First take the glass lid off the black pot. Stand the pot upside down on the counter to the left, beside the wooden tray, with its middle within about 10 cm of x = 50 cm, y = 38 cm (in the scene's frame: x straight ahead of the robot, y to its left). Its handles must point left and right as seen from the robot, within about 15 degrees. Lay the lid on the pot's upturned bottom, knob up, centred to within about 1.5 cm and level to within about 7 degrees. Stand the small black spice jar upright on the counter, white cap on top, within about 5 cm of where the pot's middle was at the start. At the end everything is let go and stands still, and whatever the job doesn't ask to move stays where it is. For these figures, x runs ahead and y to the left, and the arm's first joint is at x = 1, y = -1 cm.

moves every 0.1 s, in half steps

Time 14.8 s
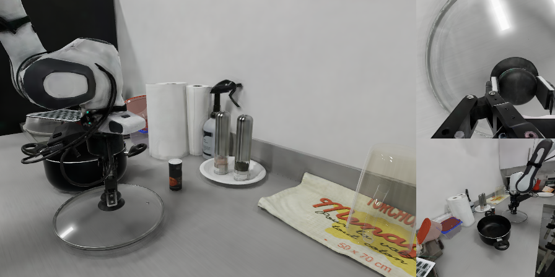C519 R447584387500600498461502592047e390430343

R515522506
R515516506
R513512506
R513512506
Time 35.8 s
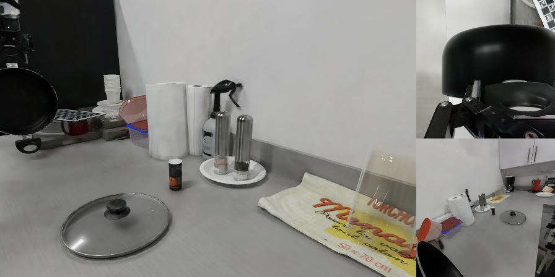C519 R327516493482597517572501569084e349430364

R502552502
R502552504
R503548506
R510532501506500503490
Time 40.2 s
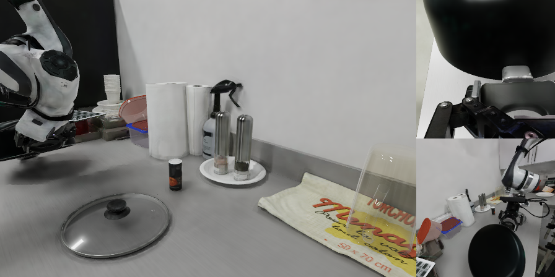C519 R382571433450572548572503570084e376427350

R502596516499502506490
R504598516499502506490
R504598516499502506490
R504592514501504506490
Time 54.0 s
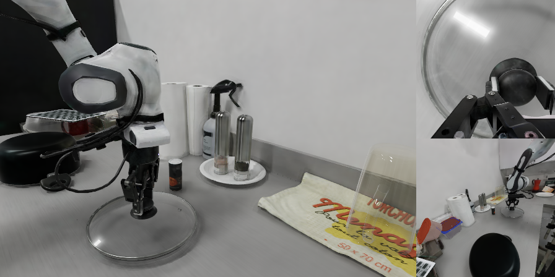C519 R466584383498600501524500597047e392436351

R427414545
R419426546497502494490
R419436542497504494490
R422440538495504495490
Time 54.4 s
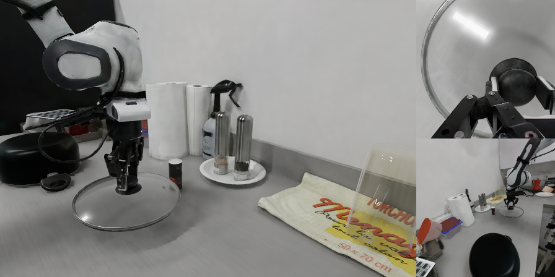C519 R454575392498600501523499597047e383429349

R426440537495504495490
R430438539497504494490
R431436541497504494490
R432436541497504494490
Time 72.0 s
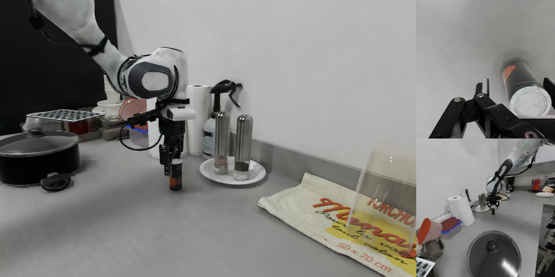C519 R477586430499600497524503597066e398460368

R516506514506502497500
R514506512
R507506509
R503504508
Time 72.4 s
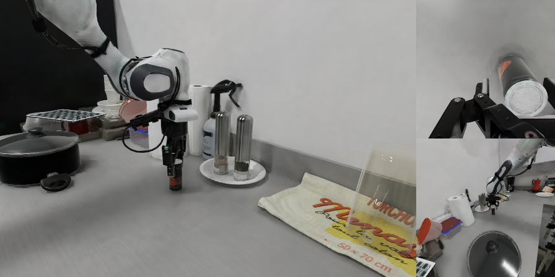C519 R479587431500600499525501597066e399461368

R499502506
hold
hold
hold
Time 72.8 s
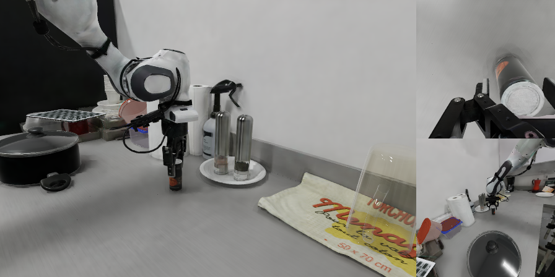C519 R479587432500600500525500597066e399461368

hold
hold
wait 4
R500498496500500500460
R500498496500500500460
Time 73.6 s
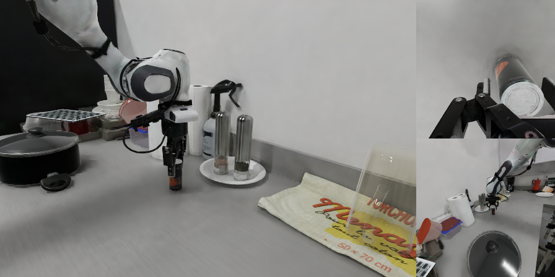C519 R479587432500600500525500597060e399461367

R500498496500500500460
R498498498500500500460
R498498498500500500460
R498498498500500500460
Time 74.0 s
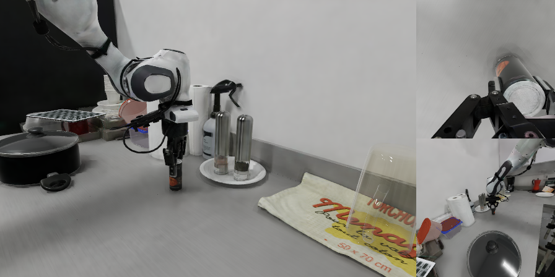C519 R479587432500600500525500597041e399461367

R498498498500500500460
R498496498500500500460
R496478499
R496458499
R476436503
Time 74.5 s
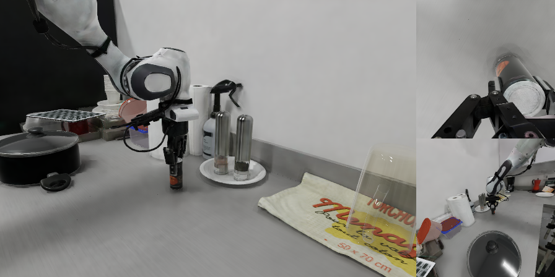C519 R480585432501600501525499597041e399460367

R454420504
R422432506
R398452507
R396470505
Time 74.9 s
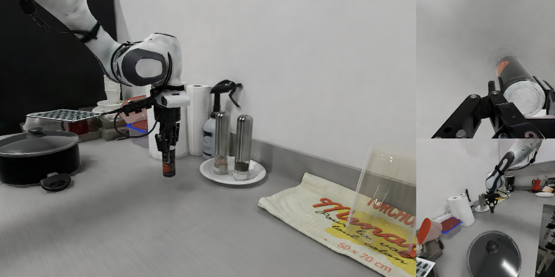C519 R474577435500600502525498597041e395454366

R394484503
R400490502
R409492501
R410492503
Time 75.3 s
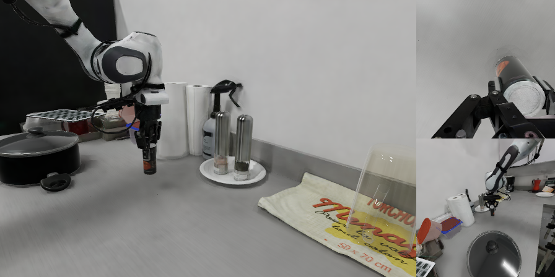C519 R459577438498600501525500597041e388448367

R408488503
R414488505
R410486505
R408486507
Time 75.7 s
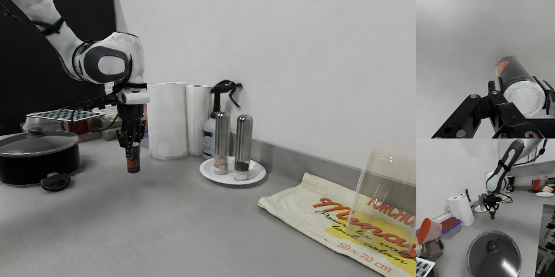C519 R444577440498600501525500597041e382443367

R416486504
R414486507
R414488507
R420488506
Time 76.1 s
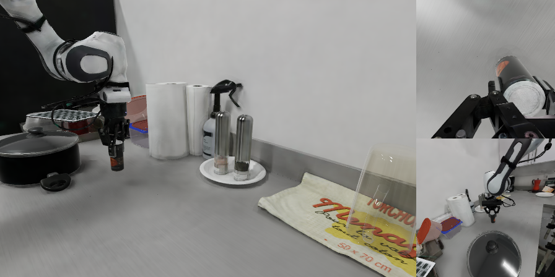C519 R432577443498600501525500597041e377440367

R416488508
R414488509
R420486508
R421496510
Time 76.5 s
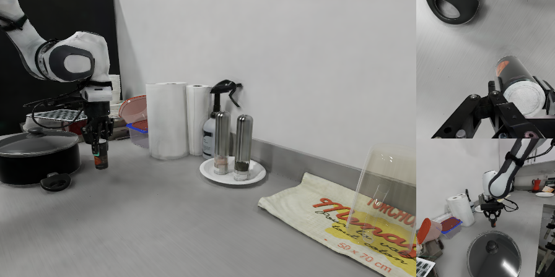C519 R419577445498600500525500597041e372438367

R427504509
R435510508
R456506503
R476514501
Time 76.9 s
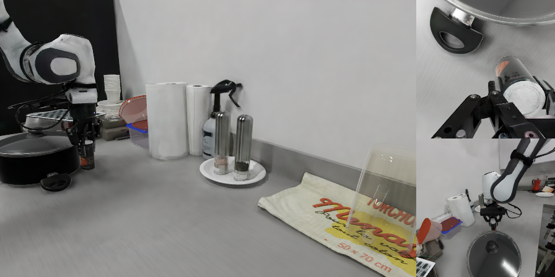C519 R406579447498600500525500597041e368437368

R492520499
R500526500
R500528502
R501530506
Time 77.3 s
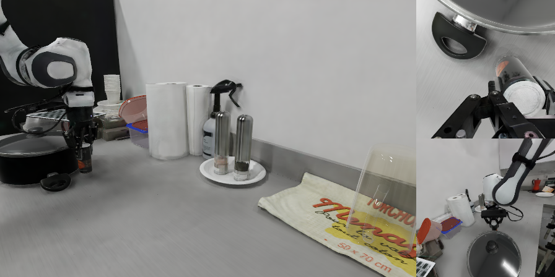C519 R405582446498600500525500597041e367437369

R503528508
R505528509
R507526509
R507522511
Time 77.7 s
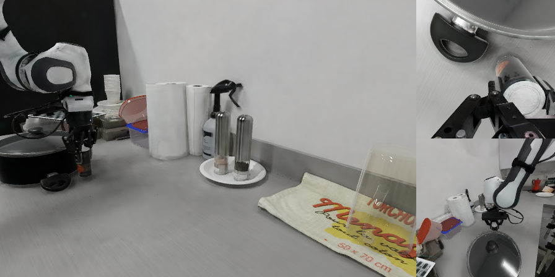C519 R404585446498600500525500597041e368439370

R507518511
R508516513
R508512513
R508510513
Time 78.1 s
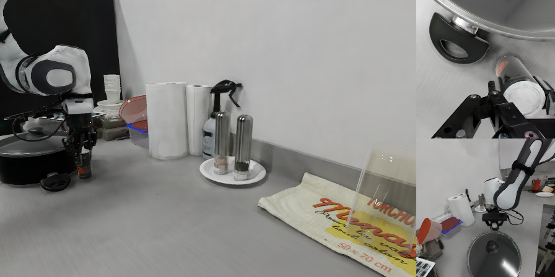C519 R404586445498600500525500597041e368440371

R508508513
R508506513
R508506513
R508506513
R507506511
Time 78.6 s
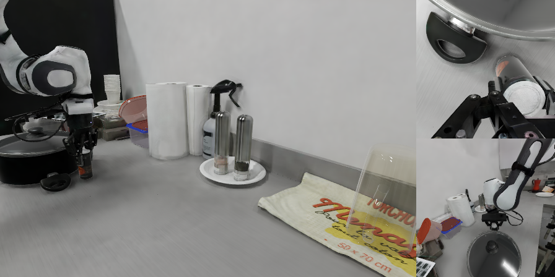C519 R405587446499600500525500597041e368440371

R505504507
R502502504
hold
hold
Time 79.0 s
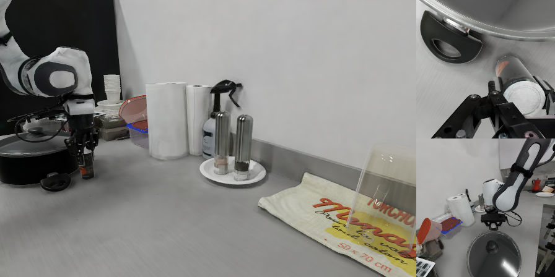C519 R405587447500600500525500597041e368441372

hold
hold
R502498498500500500540
R502498498500500500540
R502498498500500500540
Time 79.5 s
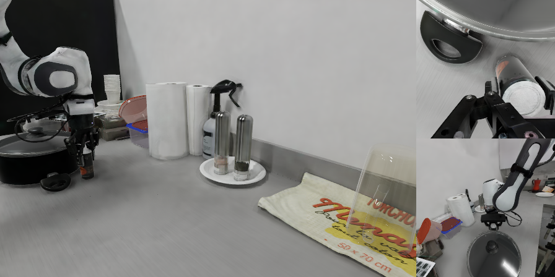C519 R405587447500600500525500597052e368441372

R502498498500500500540
R502498498500500500532
R502498498500500500523
R500476498500500500514
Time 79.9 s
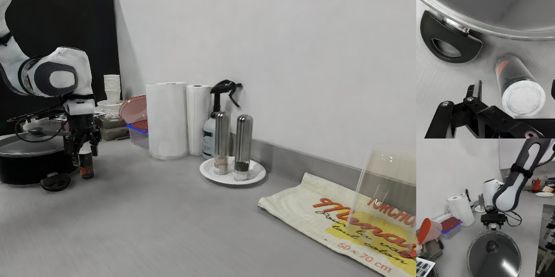C519 R405587447500600500525500597085e368441372

R500452498500498500506
R498416498
R495386495
R493356489
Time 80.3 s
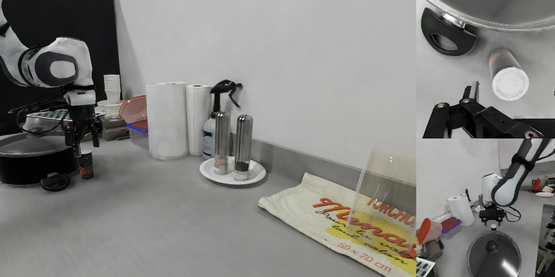C519 R407578449501600501524498597088e367437369

R490338483
R487352479
R485376476
R485424474
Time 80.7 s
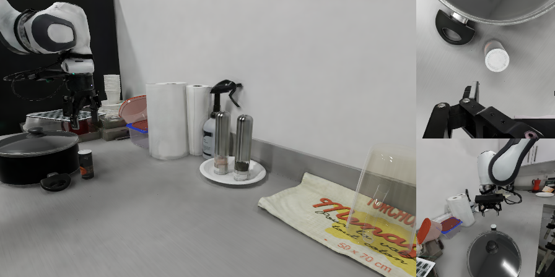C519 R407557450501600502524498597088e364429360

R486464471
R487490473
R487502475
R489500479
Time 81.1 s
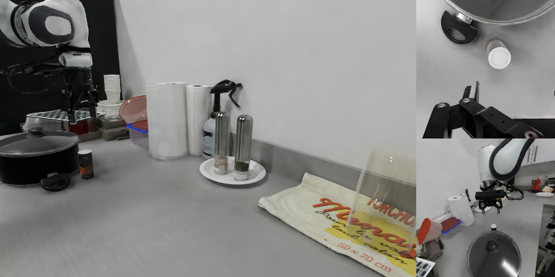C519 R407555449501600501524499597088e363427357

R490498483
R492496487
R493492489
R495492493
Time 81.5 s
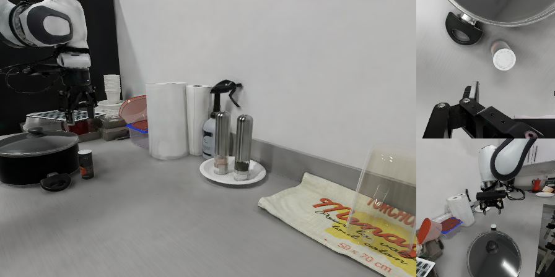C519 R406555447500600500524500597088e363426357

R498494496
hold
hold
hold
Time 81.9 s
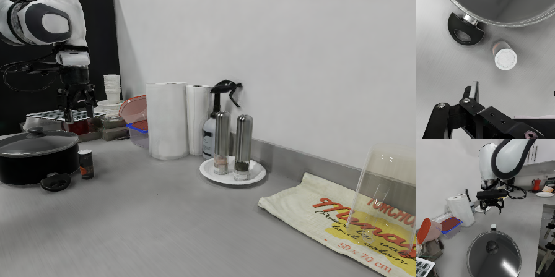C519 R405554447500600500524500597088e363426356

hold
hold
hold
hold
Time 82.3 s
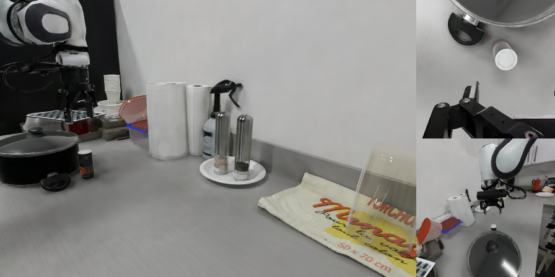C519 R405554447500600500524500597088e363426356

hold
hold
hold
hold
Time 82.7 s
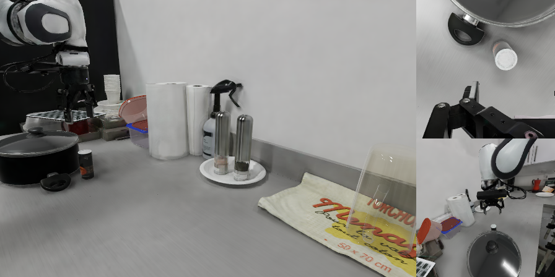C519 R405554447500600500524500597088e363426356

hold
hold
hold
hold
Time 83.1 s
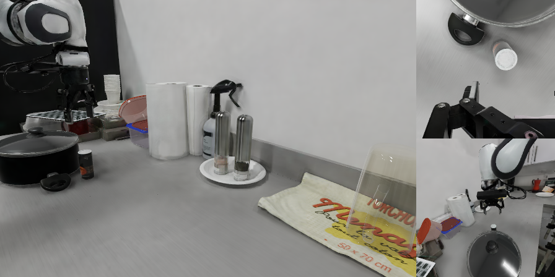C519 R405554447500600500524500597088e363426356

hold
hold
hold
hold
R502500504
done
